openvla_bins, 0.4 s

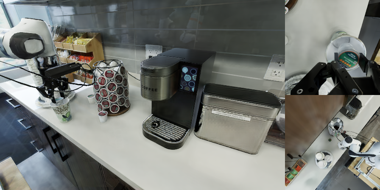R -414 18 682, -4 86 50, -44 44 -78, 44. Camera 462, -3 -88 -47

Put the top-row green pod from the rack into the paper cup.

128 133 130 128 128 128 87
